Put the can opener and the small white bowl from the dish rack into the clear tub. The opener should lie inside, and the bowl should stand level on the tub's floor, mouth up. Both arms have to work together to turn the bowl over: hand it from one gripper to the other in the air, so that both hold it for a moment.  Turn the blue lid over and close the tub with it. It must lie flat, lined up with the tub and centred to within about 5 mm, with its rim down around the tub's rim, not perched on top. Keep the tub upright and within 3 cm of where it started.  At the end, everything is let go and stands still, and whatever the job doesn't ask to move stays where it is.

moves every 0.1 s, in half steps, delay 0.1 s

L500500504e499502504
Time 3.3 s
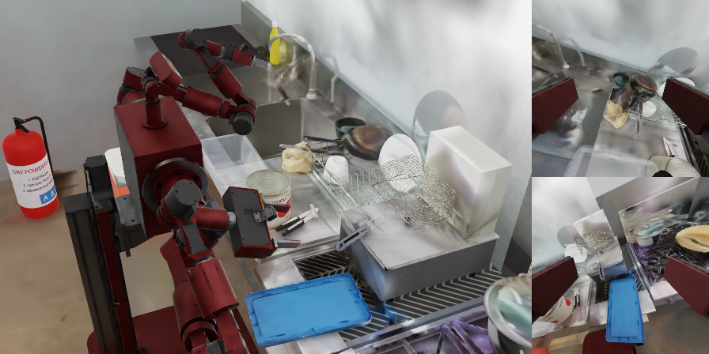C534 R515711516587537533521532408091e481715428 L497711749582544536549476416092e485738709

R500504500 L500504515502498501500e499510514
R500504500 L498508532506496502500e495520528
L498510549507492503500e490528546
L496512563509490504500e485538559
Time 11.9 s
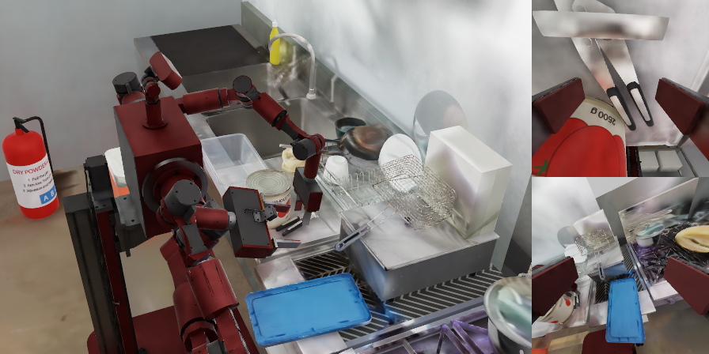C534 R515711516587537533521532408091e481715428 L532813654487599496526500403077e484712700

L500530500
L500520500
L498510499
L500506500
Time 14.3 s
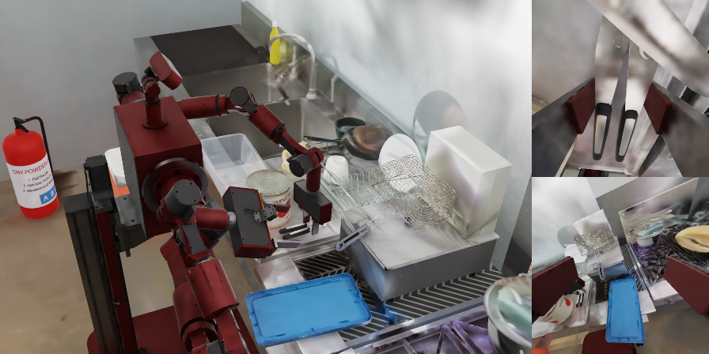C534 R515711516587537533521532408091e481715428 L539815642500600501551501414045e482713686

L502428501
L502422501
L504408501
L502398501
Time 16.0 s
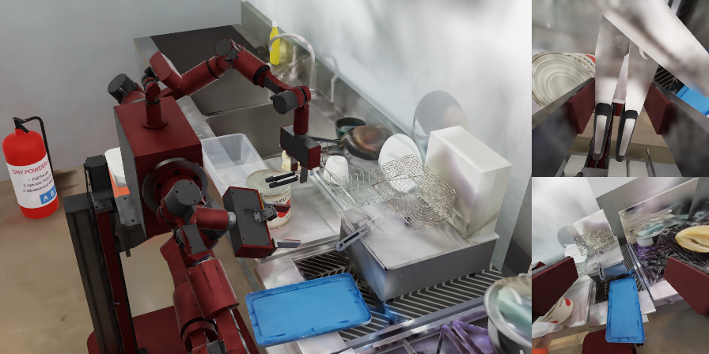C534 R515711516587537533521532408091e481715428 L527764644500600501553501415045e473676696

L488498519500492500490
L489500517500492500490
L486500520500490500490
L484498524500490500490
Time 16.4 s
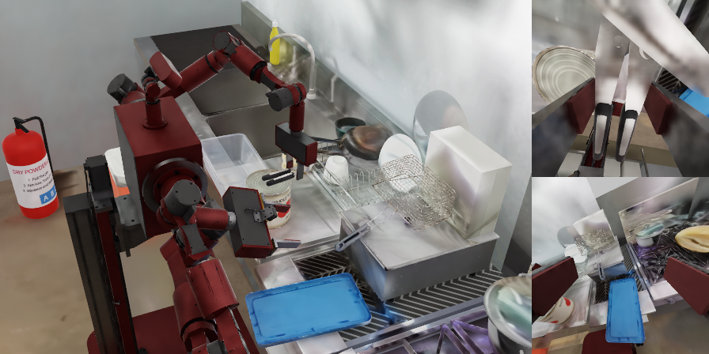C534 R515711516587537533521532408091e481715428 L524764648499600501559501419045e471672701

L484500524500490500490
L484500524500490500490
L486498525498490499490
L486498525498490499490
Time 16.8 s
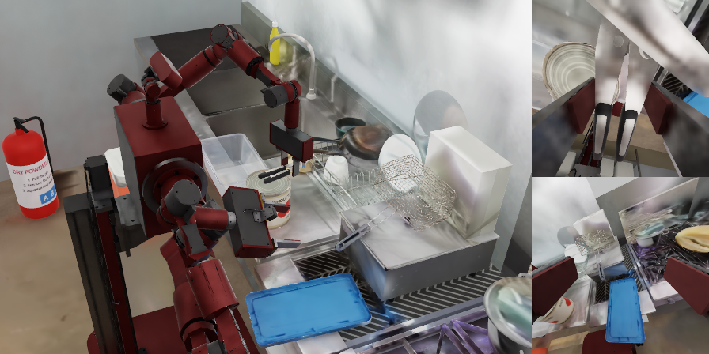C534 R515711516587537533521532408091e481715428 L521764653499600500565501424045e469669706

L491498516500492500490
L490500515500492500490
L486500520500492500490
L484498524500490500490
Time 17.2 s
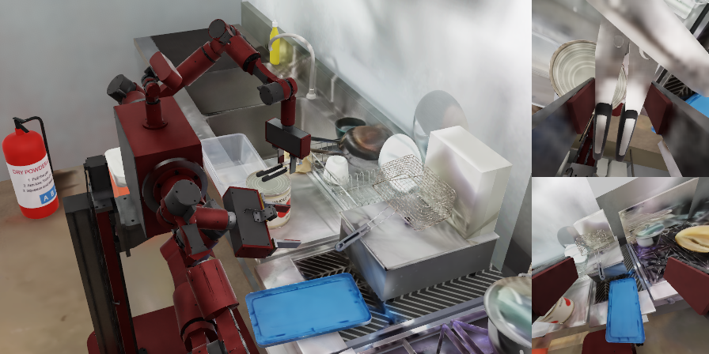C534 R515711516587537533521532408091e481715428 L518764657499600500570500428045e467666710

L484500524500490500490
L484500524500490500490
L485500522500490500490
L484498524500490500490
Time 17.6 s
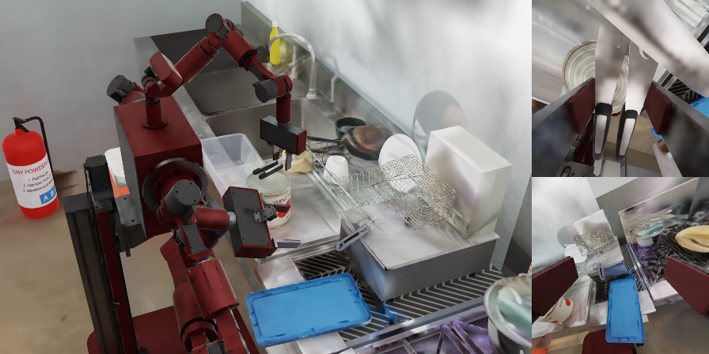C534 R515711516587537533521532408091e481715428 L514764662499600500575501434045e464663714

L489498517500492500490
L491498516498492499490
L486500520498490499490
L484500524500490500490
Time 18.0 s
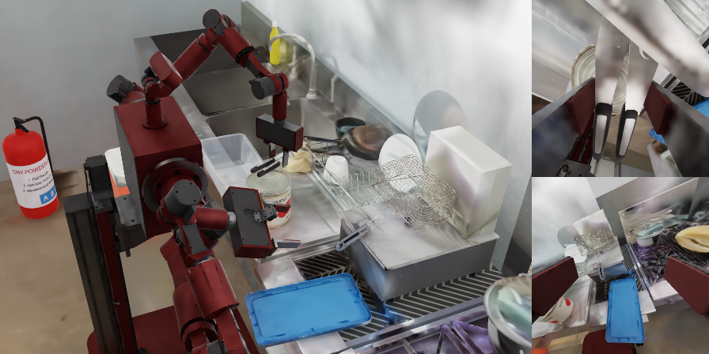C534 R515711516587537533521532408091e481715428 L512764666499600499579500439045e462660718

L484500524500490500490
L486500525500490500490
L487498523500490500490
L485498522500490500490
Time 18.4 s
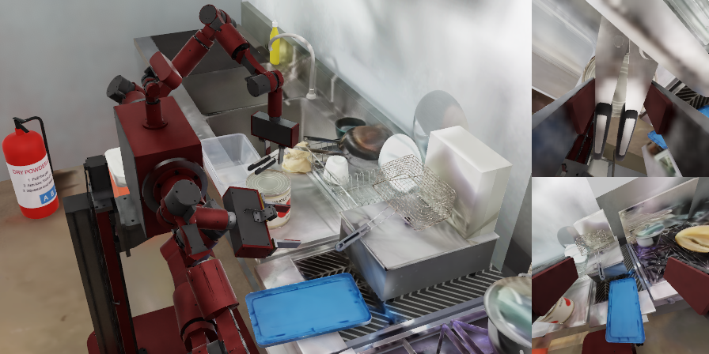C534 R515711516587537533521532408091e481715428 L508764671499600500584500445045e459658721

L489498517500492500490
L490500515500492500490
L486500520498490499490
L485500522498490499490
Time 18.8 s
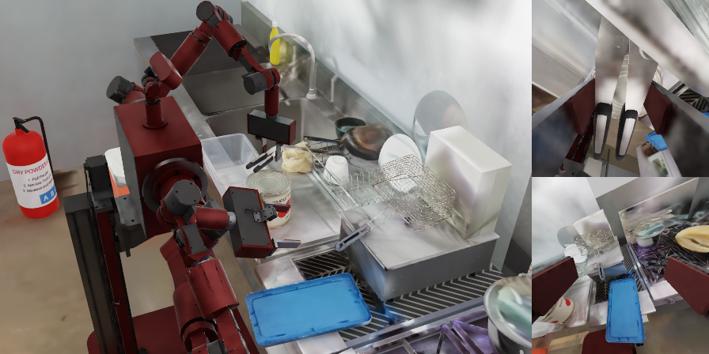C534 R515711516587537533521532408091e481715428 L505764675499600499587500451045e456656724

L484500524500490500490
L484498524500490500490
L485498522500490500490
L485500522500490500490
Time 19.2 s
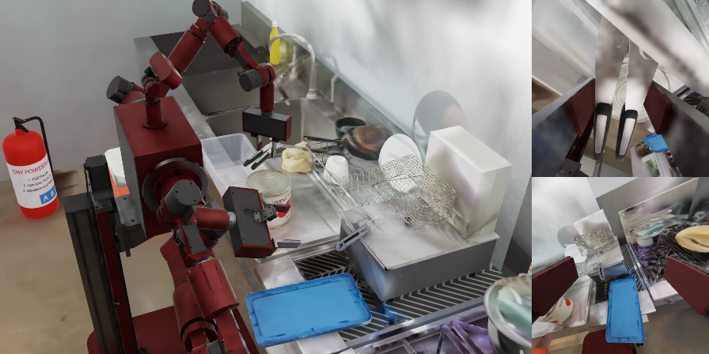C534 R515711516587537533521532408091e481715428 L502764680499600499591500458045e453653728

L489500517500492500490
L490498515500492500490
L486500520500492500490
L487500523498490499490
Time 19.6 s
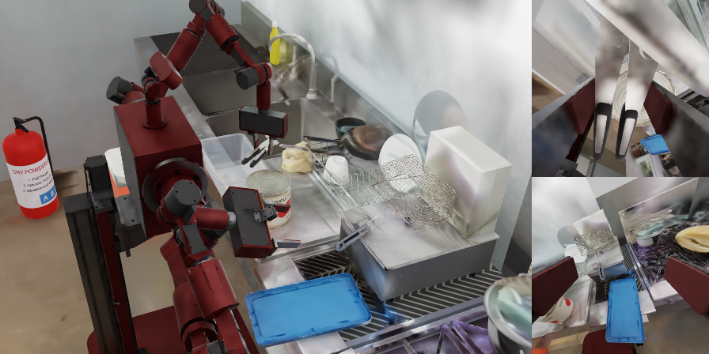C534 R515711516587537533521532408091e481715428 L499764684499600499593500464045e450651730

L484500524498490499490
L484500524500490500490
L485500522500490500490
L485498522500490500490
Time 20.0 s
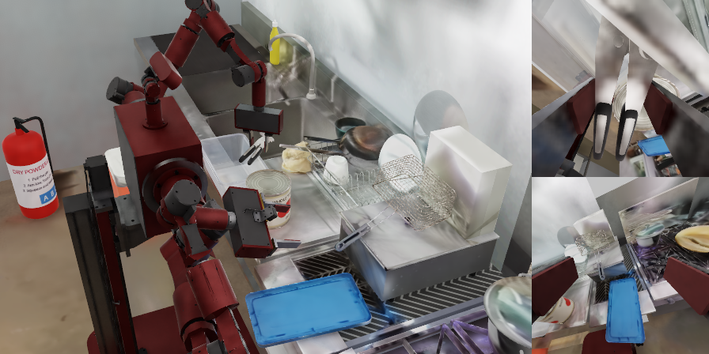C534 R515711516587537533521532408091e481715428 L495765689499600498596500471045e446650734

L490498515500492500490
L489500517500492500490
L487500523500490500490
L485500522500490500490
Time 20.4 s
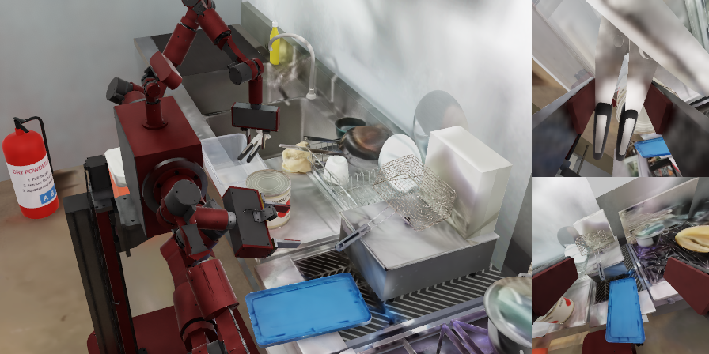C534 R515711516587537533521532408091e481715428 L493764693499600498597500477045e443648736

L485500522500490500490
L485500522500490500490
L485498522498490499490
L484498524498490499490
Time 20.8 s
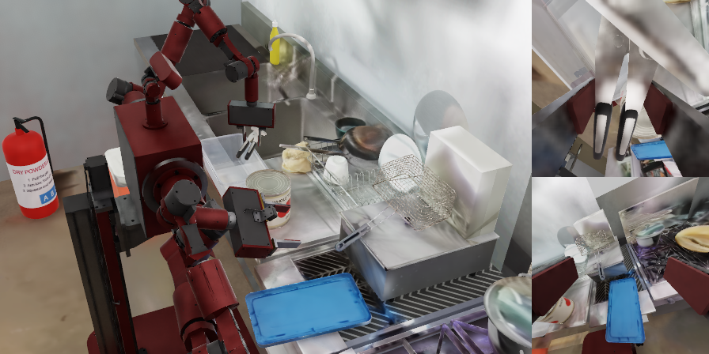C534 R515711516587537533521532408091e481715428 L489765698499600498599500485045e440646739

L490500515500494500490
L490500515500492500490
L486500520500490500490
L484500524500490500490
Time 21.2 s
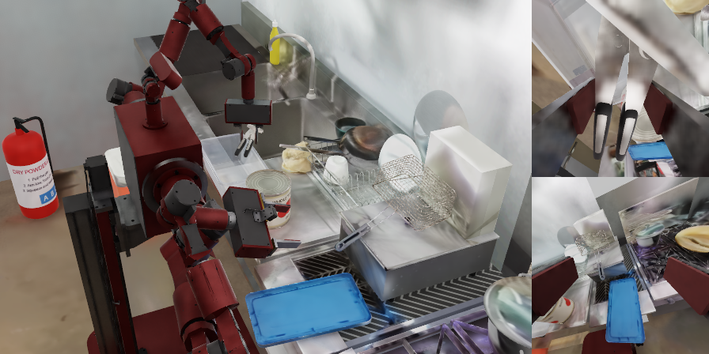C534 R515711516587537533521532408091e481715428 L486765702500600498600500491045e436645741

L484500524500490500490
L484500524500490500490
L485500522500490500490
L485500522500490500490
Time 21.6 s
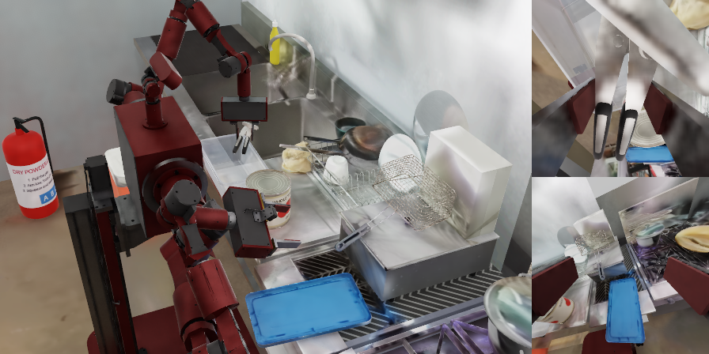C534 R515711516587537533521532408091e481715428 L483765707499600498600501499045e432644744

L490500515500492500490
L491504516
L487508521500496500490
L486510520
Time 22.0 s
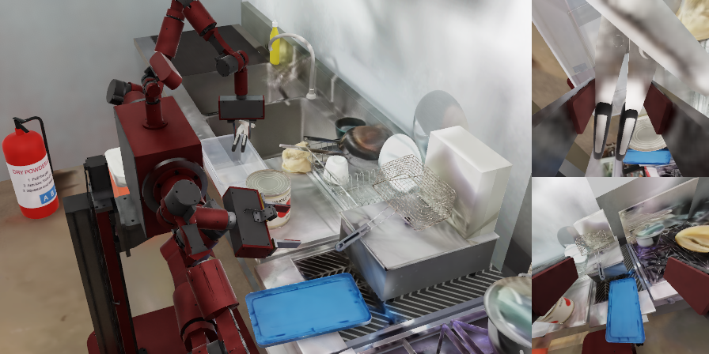C534 R515711516587537533521532408091e481715428 L480765711499600498600501504045e429643746

L486510520498496499490
L486510520
L486510520500496500490
L485510522
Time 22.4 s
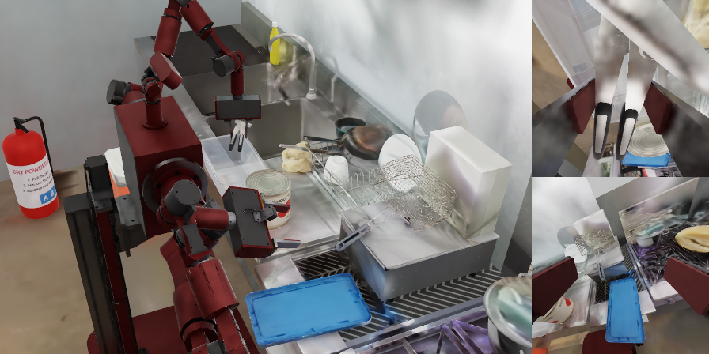C534 R515711516587537533521532408091e481715428 L477768715500600497600501507045e427644749

L489506517
L491510516
L489514517
L486514518
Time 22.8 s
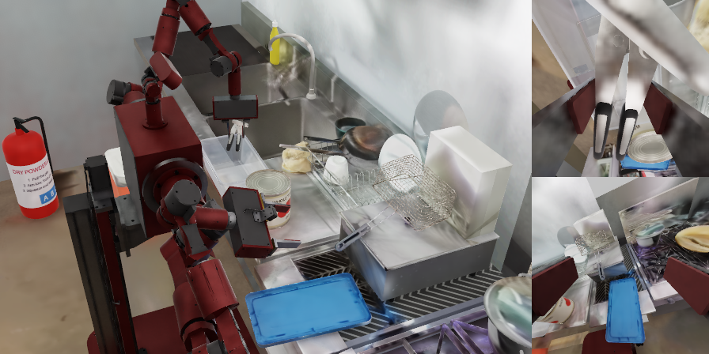C534 R515711516587537533521532408091e481715428 L474770719499600497600501508045e425644752

L486514518
L490512515
L490512515
L490510513
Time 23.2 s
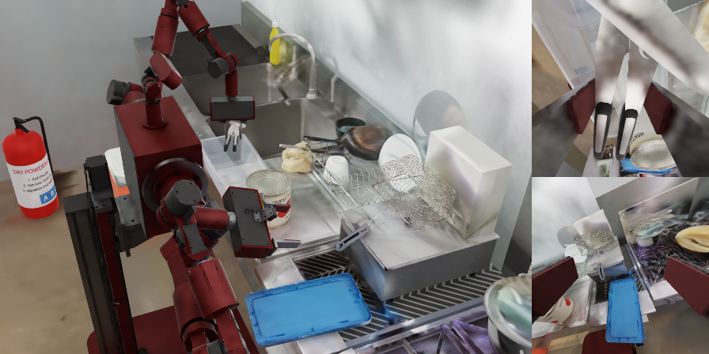C534 R515711516587537533521532408091e481715428 L471773723499600497600501508045e424645754

L493510512
L494508510
L494508510
L494506509
